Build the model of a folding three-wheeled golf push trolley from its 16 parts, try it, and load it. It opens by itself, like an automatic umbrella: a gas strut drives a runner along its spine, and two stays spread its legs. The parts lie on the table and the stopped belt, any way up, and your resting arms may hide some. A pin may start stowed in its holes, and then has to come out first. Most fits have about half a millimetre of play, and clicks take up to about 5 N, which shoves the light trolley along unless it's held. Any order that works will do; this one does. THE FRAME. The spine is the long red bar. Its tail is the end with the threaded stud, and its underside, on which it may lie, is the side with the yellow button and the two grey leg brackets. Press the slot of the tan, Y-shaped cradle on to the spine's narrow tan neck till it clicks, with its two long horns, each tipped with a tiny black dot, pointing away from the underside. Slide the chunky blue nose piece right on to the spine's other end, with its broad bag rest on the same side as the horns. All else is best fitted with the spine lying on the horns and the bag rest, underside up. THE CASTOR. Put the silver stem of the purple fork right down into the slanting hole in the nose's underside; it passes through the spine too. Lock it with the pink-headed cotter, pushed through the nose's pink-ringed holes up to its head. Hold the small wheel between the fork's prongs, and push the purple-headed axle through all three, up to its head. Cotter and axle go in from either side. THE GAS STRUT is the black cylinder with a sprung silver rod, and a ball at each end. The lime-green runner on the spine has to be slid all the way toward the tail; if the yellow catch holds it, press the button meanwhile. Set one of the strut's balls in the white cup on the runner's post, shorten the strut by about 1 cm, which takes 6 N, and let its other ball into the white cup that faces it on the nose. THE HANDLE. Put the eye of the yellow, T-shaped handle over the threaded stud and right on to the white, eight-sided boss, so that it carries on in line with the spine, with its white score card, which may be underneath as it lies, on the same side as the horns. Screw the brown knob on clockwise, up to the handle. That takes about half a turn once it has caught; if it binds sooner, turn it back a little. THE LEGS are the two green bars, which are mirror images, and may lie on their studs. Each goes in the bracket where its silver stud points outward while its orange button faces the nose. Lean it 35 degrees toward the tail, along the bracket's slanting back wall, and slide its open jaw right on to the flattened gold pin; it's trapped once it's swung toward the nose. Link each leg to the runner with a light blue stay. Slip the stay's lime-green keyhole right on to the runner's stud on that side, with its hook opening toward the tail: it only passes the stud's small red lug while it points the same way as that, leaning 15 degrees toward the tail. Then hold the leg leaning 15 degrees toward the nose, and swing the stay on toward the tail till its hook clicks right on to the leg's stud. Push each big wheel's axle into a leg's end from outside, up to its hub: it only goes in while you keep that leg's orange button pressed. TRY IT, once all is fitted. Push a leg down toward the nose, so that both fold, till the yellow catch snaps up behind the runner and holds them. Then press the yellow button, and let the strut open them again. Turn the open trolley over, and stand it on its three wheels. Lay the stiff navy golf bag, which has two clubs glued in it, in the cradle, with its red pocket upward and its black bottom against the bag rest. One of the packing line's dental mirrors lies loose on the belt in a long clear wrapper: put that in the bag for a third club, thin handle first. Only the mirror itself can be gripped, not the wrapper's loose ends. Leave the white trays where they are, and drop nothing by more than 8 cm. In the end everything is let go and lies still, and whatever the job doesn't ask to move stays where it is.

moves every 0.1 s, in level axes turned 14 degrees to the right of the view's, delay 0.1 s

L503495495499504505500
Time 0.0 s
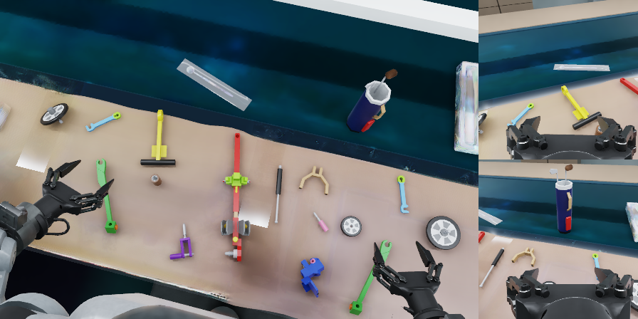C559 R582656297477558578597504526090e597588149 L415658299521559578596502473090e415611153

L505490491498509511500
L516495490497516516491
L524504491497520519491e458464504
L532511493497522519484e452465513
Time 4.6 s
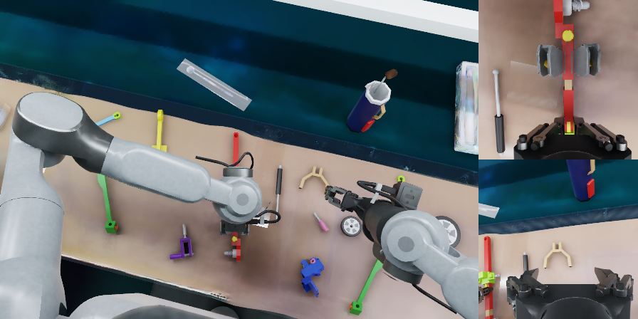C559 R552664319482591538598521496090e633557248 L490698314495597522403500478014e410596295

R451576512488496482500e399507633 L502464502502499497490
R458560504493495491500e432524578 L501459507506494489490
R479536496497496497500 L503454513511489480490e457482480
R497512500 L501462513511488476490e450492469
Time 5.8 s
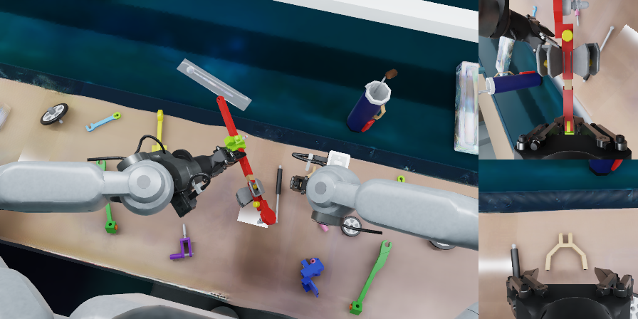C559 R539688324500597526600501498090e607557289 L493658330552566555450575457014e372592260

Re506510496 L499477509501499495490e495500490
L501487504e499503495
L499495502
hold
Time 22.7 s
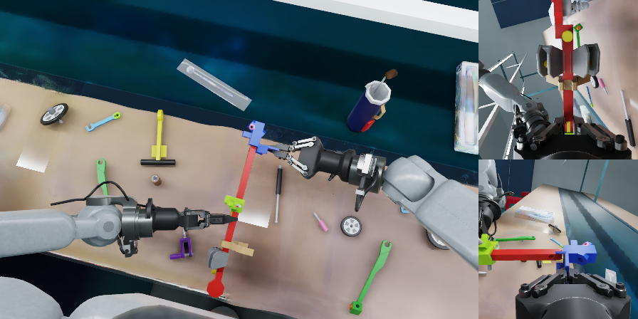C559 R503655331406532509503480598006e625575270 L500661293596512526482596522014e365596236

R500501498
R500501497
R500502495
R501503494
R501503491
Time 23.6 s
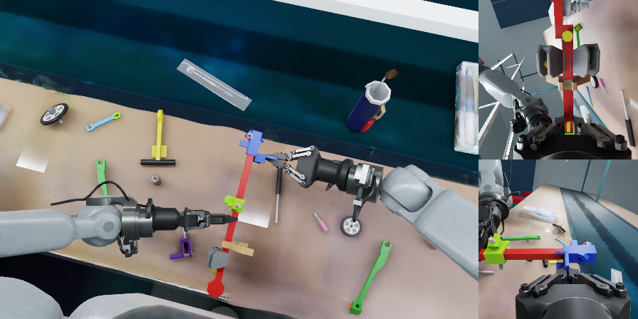C559 R503656326406532509503480598006e627577267 L500661293596512526482596522014e365596236

R500502490
R500503489
R500503491
R500502493
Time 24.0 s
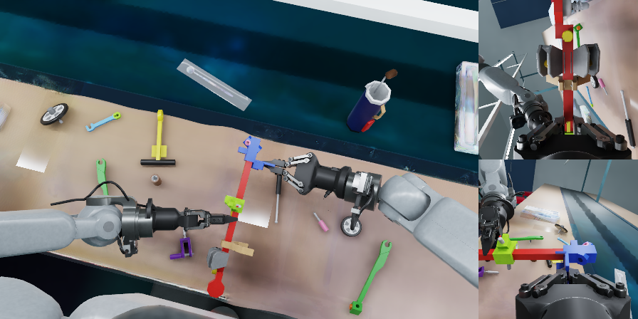C559 R503657322406532509503480598006e628577265 L500661292596512526482596522014e365596236

R500501494
R500502493e504505492
R500502494e503505493
R500501495
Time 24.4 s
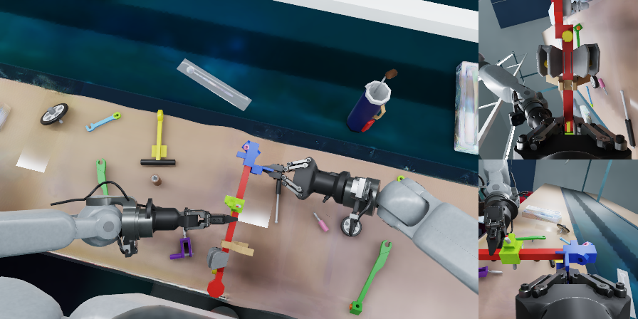C559 R503658320406532509503480598006e628578263 L500661292596512526482596522014e365596236

R500501496
R500501498
hold
hold
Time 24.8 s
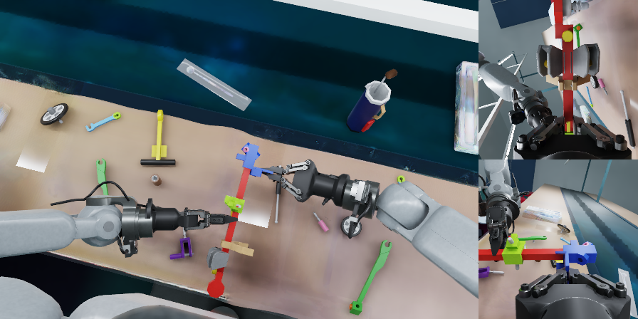C559 R503658319406532510503480598006e629578262 L500661292596512526482596522014e365596236

hold
hold
R500500499500500500514
R500500499500500500508
R500500499500500500506
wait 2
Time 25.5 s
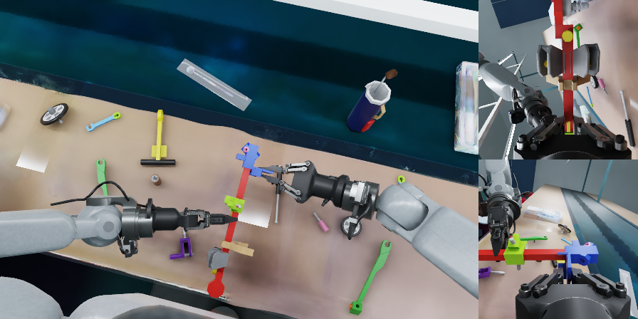C559 R502658318406532509503480598014e629578262 L500661292596512526482596522014e365596236

hold
R510497500
R519494499
R525491499
R526490499
R538491496498504498500
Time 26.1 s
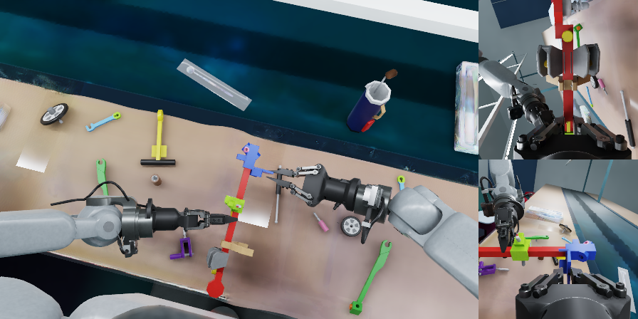C559 R510656317406532509502480598014e632576256 L500661292596512526482596522014e365596236

R549491493496507496500
R559496488494511494500
R563501483492514492500
R564506478490515491500
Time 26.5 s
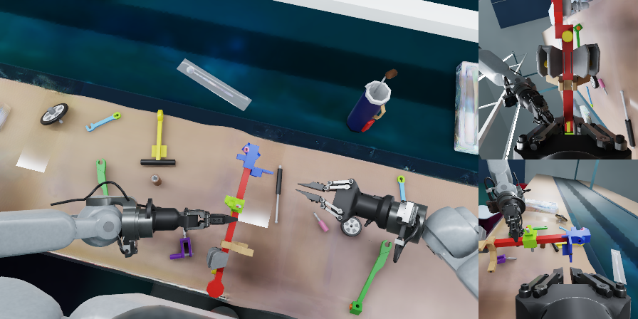C559 R529655312410540515511487599014e638571238 L500661292596512526482596522014e365596236

R563507477490516490500
R562505479491515491500
R560501482493514492500
R553497490495511494500
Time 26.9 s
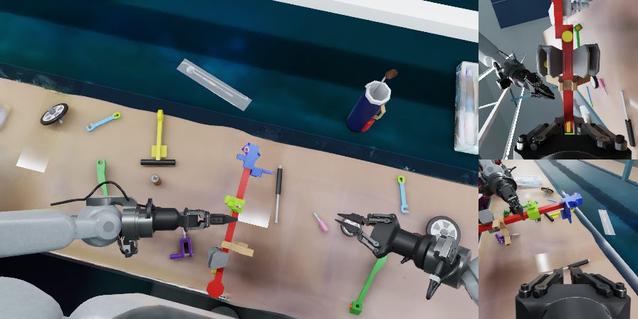C559 R553658302420555525530500596014e639566211 L500661292596512526482596522014e365596236

R544493494496508496500
R533493500498505497500
R525494502
R513496502 L495493499503501504490
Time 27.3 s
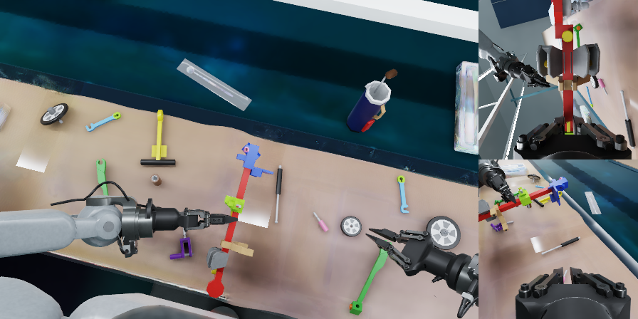C559 R569657298426561528538503593014e637564198 L500661292596512526482596522014e365595235

R505498503 L491486499506502507490
R501498502 L492486500512505512490
R501498502 L496490501516508516490
R500498502 L498494504518510517490
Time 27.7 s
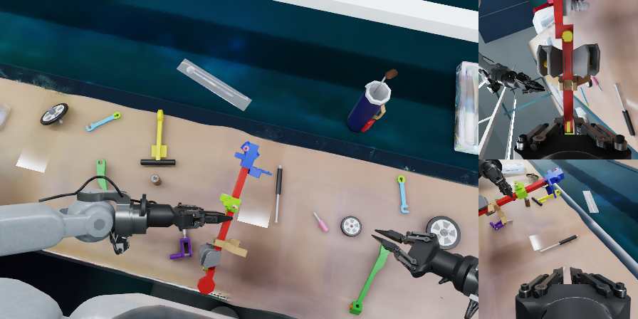C559 R571656299426561529538503592014e637564197 L497658292594523523470589535014e363589234

R500498502 L500498505518511518490
L502501506518511518490
L503501506518512516490
L504503506517514516490
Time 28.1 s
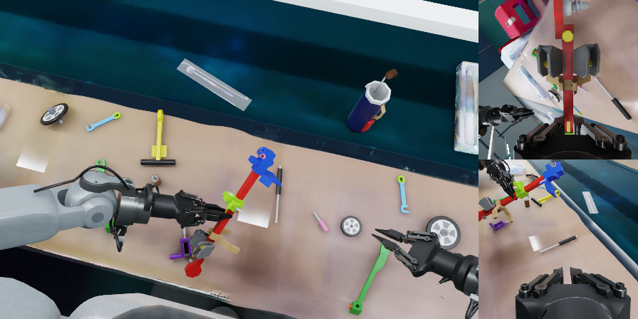C559 R571656299426561529538502592014e637564197 L497660293589543516457566562014e362585235

L505504507516515516490
L506503509516516515490
L505504509516517515490
L506504509515518514490
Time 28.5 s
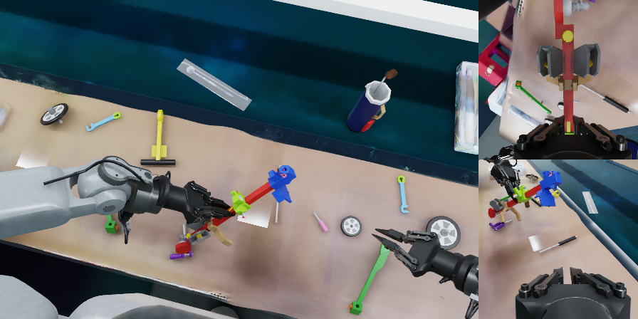C559 R571656299426561529539502592014e637564197 L499663294579561508461538584014e364588241

L506504508514519514490e512513526
L505506508513520514490e514511530
L505506510512520513490
L504507510511521513490
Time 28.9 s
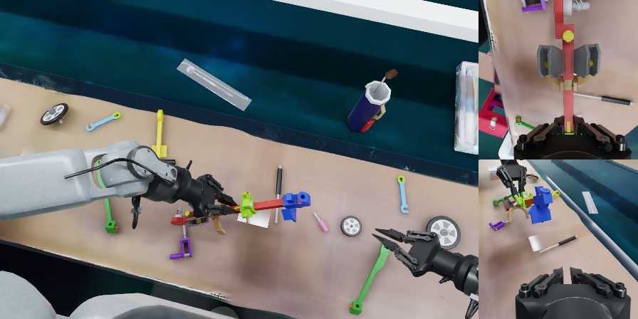C559 R571656299426561529539502592014e637564197 L501667296566575500483514598014e369592253

L503508508510522513490
L503508509510522513490
L502509509509523513490e525477548
L502510509507524512490e528469549
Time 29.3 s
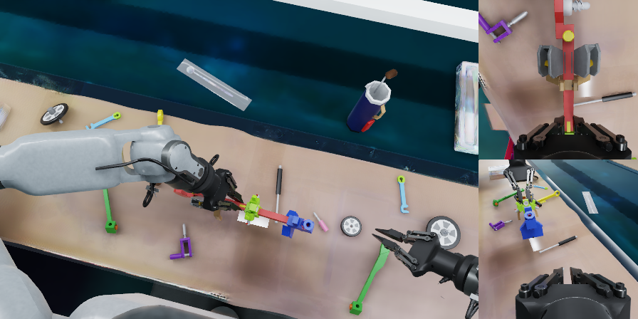C559 R571656299426561529539502592014e637564197 L502670297550587492515500599014e378590270

L500511510507524512490
L499514510505524511490
L500515508504524511490e539470540
L499517509503521510490e539469535
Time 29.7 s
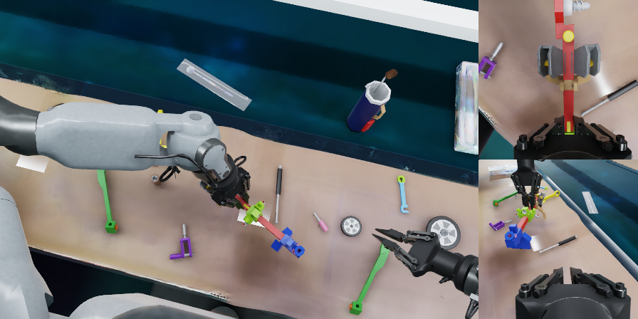C559 R571656299426561529539502592014e637564197 L502676298531594484551498586014e390581287

L497518508502518508490
L496520507501511505490
L498518504501506503490e520486513
L499511502e514486509
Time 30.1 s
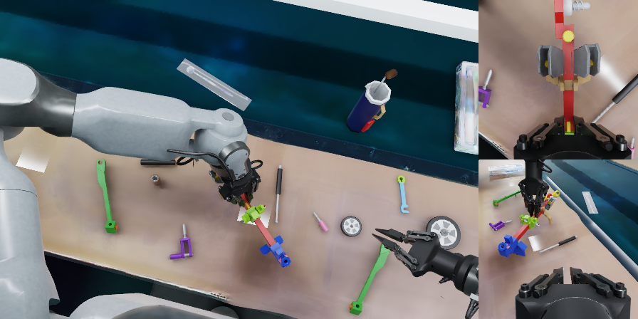C559 R571656299426561529539502592014e637564197 L501683299519596481569501573014e402574297

L498504503
L499501503
hold
hold
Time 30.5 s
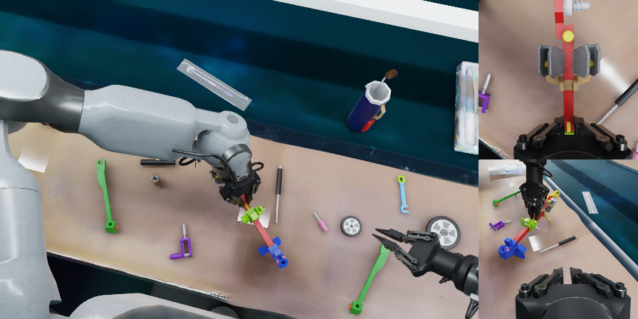C559 R571656299426561529539502592014e637564197 L501684299517597481570502571014e406571299

hold
hold
L500504501
L500507501
L500508500500499499490e508489504
